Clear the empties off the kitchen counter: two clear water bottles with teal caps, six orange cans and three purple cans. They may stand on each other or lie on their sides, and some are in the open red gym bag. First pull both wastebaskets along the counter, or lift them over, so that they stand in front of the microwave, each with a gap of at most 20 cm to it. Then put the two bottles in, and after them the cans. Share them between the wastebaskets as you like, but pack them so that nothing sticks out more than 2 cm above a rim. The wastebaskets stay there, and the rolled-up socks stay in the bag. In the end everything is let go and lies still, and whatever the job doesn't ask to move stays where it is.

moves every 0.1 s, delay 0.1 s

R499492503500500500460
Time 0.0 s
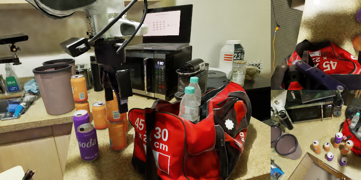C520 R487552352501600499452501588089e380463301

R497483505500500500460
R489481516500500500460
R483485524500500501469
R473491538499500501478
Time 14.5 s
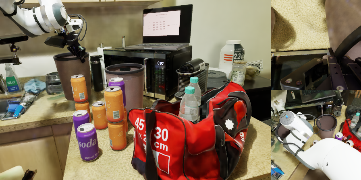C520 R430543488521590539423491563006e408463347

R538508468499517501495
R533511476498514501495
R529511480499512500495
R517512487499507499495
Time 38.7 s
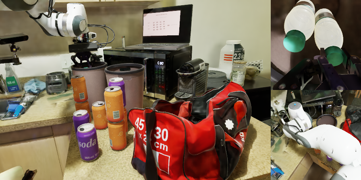C520 R428559498493597525403500475033e419474364

R501503501500500500509
R501502500500500500509
hold
hold
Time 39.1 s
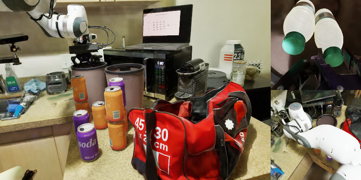C520 R428561498493597525403500475041e420474365

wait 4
R500490500
R500479500
R499462498
R498454496501500500500
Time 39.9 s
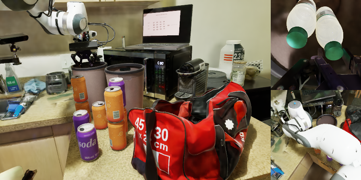C520 R429555499494596526403500475041e419474364

R498456494501500500540
R499464492501500500540
R501477486498501501540
R503484480497502501535
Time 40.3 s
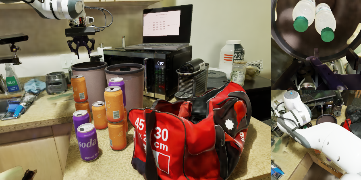C520 R428539496494596527403501476058e416470359

R505494463493504501526
R505500452491506501517
R505506440490508501508
R505508437491508500500
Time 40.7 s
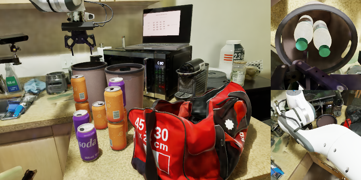C520 R431537478494599516401497484089e412465349

R505513434493509498500
R504514436495509497500
R502516444495508497500
R502516452493507499500
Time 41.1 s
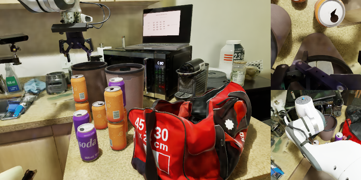C520 R433541455499600508400499495089e404460336

R501512469493506500500
R501508478495504500500
R500503490
R500501494
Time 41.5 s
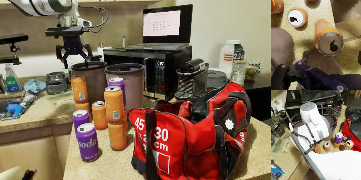C520 R434546443499600501400499502089e400459330

hold
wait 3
R500510499
R499520498
R499529500
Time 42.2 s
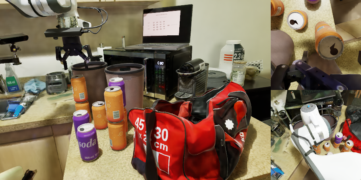C520 R434548442500600500400500502089e400459329

R500530501
R500523501
R500518501
R499508501500500500460
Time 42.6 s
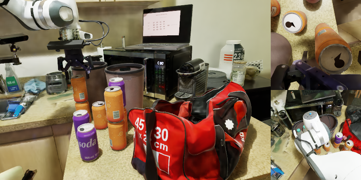C520 R434559442500600500400500502089e401459331

R499503501500500500460
R500500501500500500460
R500500500500500500464
R500500500500500500473
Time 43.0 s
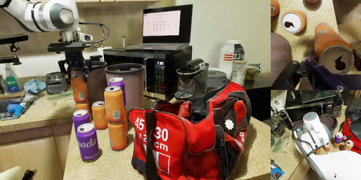C520 R434560442500600500400500502062e402459331

R499500500500500500481
R499500500500500500481
R500490500500500500481
R500480500
R500464500
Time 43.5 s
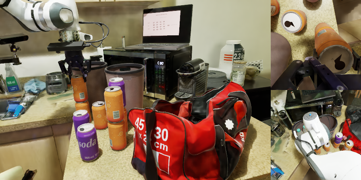C520 R434558443500600501400500502058e401459331

R499457501
R499452509498501501490
R499451515498502501490
R500451524498502500490
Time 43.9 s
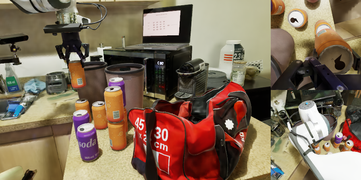C520 R433540445500600500400500503058e401459330

R501453527
R502461533500500499490
R504469536
R503482541
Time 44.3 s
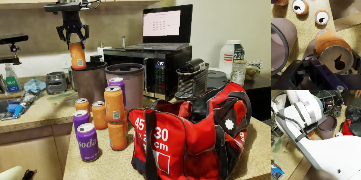C520 R434522456501600500400501504058e407461340

R502488542
R502499541497500501490
R501505537495501502490
R500506529495502502490
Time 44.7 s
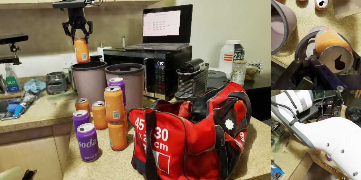C520 R434520473500600498400500505058e415469357

R500503521496502501490
R500498508
R500498502
hold
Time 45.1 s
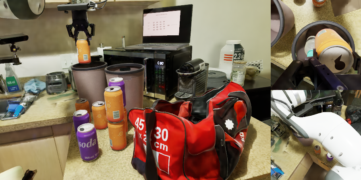C520 R434522480498600493400499507058e419478370

hold
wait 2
R500500499503504499490
R499502499507508498490
R498515498506506499490
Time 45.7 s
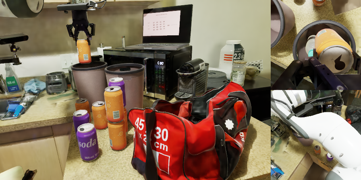C520 R434522480499600496401500511058e419477368

R498528498502503500490
R500537503
R501536504
R500533501499500500490
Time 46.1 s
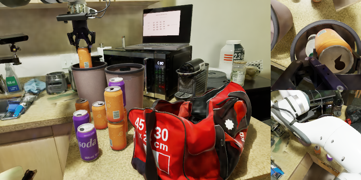C520 R434533480500600499401500515058e418472362

R500533500
R500533502
R500534503499500500490
R500535502
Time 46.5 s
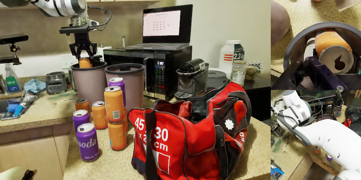C520 R434547480499600498401500515058e418473363

R501534503
R501534503499500500490
R500534503
R500534504
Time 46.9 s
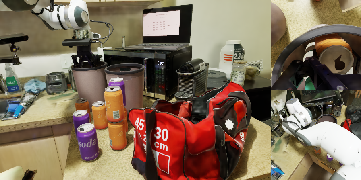C520 R434563480499600495401499515058e420475366

R500534503499500500490
R500533502
R500533504
R500529503499500500490
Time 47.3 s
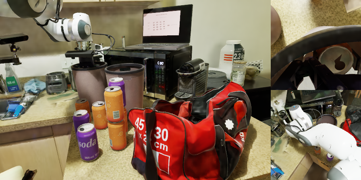C520 R434575480498600494401499515058e422478369

R500523502
R500515503
R500512503
R500507502500500500516
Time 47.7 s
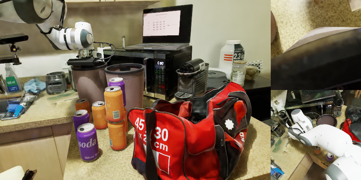C520 R434584481498600493401499515058e423481372

R500503502500500500516
R500500502500500500516
R500500502500500500507
hold
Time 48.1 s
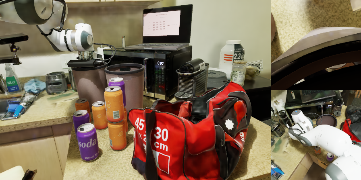C520 R434585481498600493401499515073e423482372

hold
hold
hold
hold
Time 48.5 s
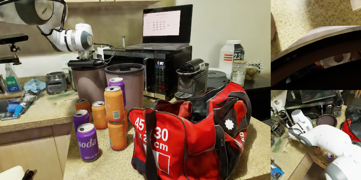C520 R434585481498600493401499515072e423482372

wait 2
R500489500
R500478500
R499459498
R498450497501500500500
R498440496502500500500
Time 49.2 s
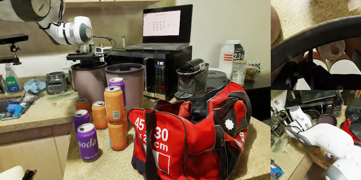C520 R435574482499600493401500515072e422479370

R498436496503499500500
R498438496503499500500
R499443496
R501459495501500500516
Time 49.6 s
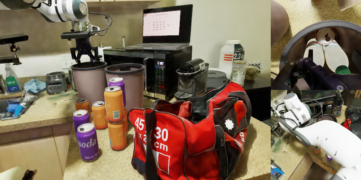C520 R434545480500600498401500515072e418473363

R503468494501500501516
R511481485500499501512
R518486476
R529495462498499502500
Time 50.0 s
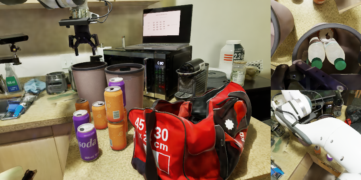C520 R438536477500600498401500515089e417471360

R533500452496498503500
R536505445495498504500
R536507446495498504500
R535510445497496501500
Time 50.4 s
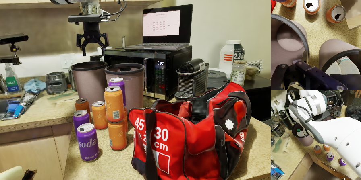C520 R453536457496600491401497513089e417466350

R535511445499495498500
R534513446502495496500
R535515446502495496500
R533516453502496499500
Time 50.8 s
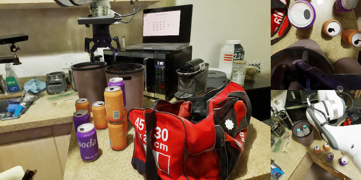C520 R468540435499599489400500507089e412461338

R529514461502497501500
R520509475
R513506481
R503503492
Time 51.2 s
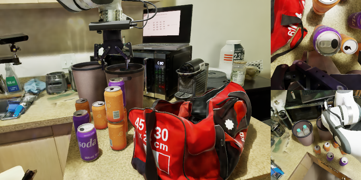C520 R480545421499600491400499503089e410460332

R500502497
hold
hold
R499510500
R499519499
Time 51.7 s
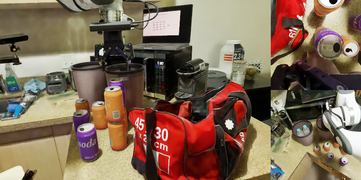C520 R480546420499600491400499503089e410460331

R499528499
R500529499
R500524499
R501518498
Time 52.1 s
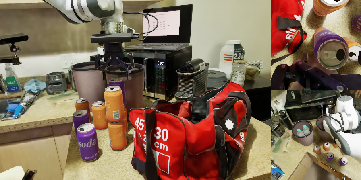C520 R480556419499600491400499503089e410460332

R501508499500500500460
R501503499500500500460
R501500500500500500460
R500500500500500500465
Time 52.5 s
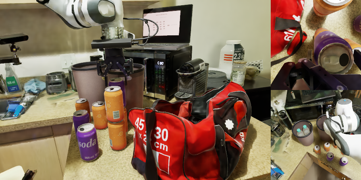C520 R480559419499600491400499503066e411460333

R500500500500500500475
R500501499500500500482
R500501499500500500482
R500490499500500500482
R500478500
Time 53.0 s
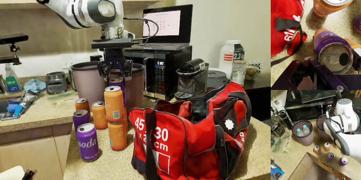C520 R480559419499600491400499503059e411460332

R500458500
R499447500500499500490
R500447503499496500490
R501452506499494500490
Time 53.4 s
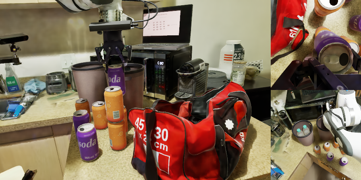C520 R480539419500600492400500501059e409460331

R506455518497489499490
R509453528496484498490
R510460536496483499490
R511470536497484500490
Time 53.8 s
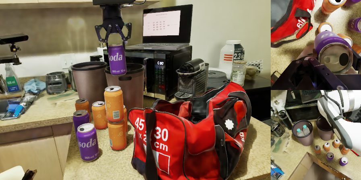C520 R482523428504599489401502483059e413461336

R513485540498482502490
R513493547499481502490
R513503547499483501490
R512507544498484500490
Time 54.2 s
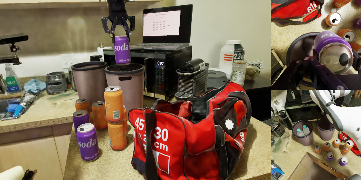C520 R487518445505599488409500458059e424468351

R508506531498488500490
R505504522498493500490
R503500508499497500490
R500498502
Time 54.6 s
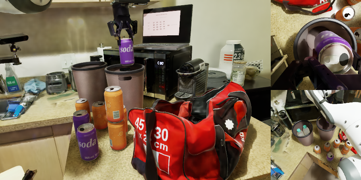C520 R490522457507599487417499445059e431477363

R499498500
R499498499
hold
hold
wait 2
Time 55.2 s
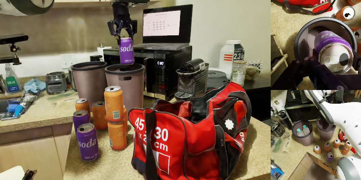C520 R490521457507599486417499444059e431478363

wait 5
R500510499499500499490
R500521497
R500537496498500498490
R500543495
R500546497
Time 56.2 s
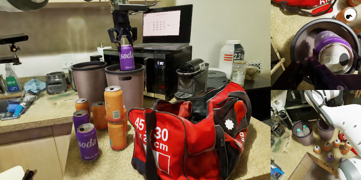C520 R490531455509598484417498444059e430476361

R500546498500500499490
R501545499
R501545500
R502545500
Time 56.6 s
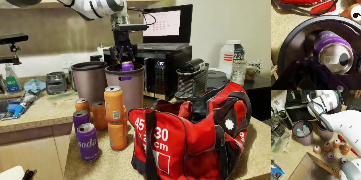C520 R489550455510598483417498444059e430474359

R502546499
R502547500
R502546500
R502542501
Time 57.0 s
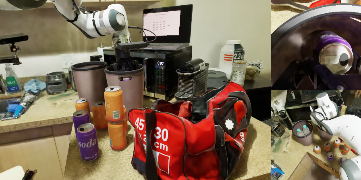C520 R490569454510598483417498444059e431476360

R502537501
R502528501
R502523500
R502516501
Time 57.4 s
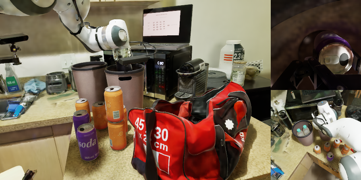C520 R490585454510598483417498444059e434479363

R502513501
R502507501500501500516
R501505501500501500516
R501505501500501500516
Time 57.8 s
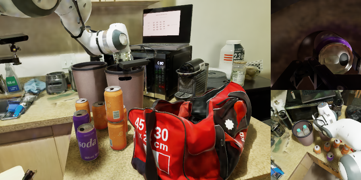C520 R490587453510598483417498444063e434479363

R501502502500500500507
hold
hold
hold
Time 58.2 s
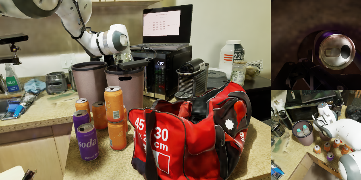C520 R490588454509598483417498444074e435480364

hold
hold
hold
hold
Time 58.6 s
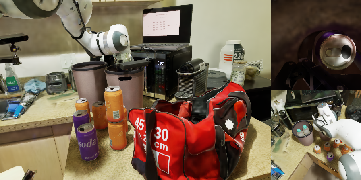C520 R490588454509598483417498444074e435480364

R500489500
R500477500
R500458500
R498448499
R498439500
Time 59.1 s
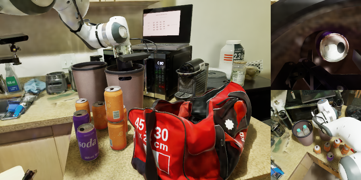C520 R490576454510598483417499444074e433478362

R498434500
R498435501
R498440501
R499455499500501500514
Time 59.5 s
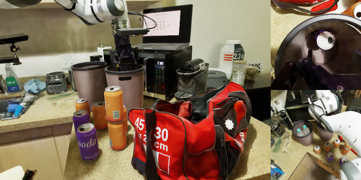C520 R490550455510598483417499444074e430474359

R499465497500502500514
R497480485501508500511
R496487475502514500500
R492496456504521499500
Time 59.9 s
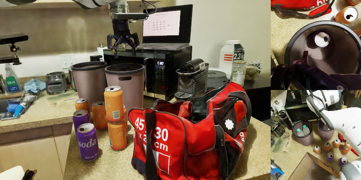C520 R489537451508598483413499452088e427472356

R489500445505527498500
R485508435504531498500
R485513434503534499500
R488520435501535500500
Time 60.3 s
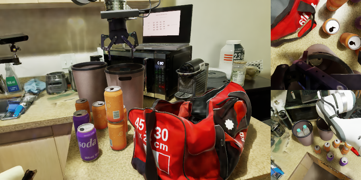C520 R485537429503599485400502491088e416462340

R490521435500535501500
R492517442499531502500
R493513450499526502500
R495509466499518501500
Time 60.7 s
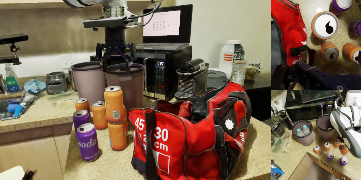C520 R482544403494599485408500539088e406459326

R495506475499512501500
R497503489500506500500
R499501495
hold
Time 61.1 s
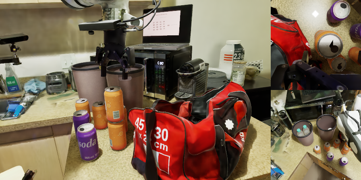C520 R481546395490598486415499553088e403458322

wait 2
R499510499
R498520497
R497528496
R498528496
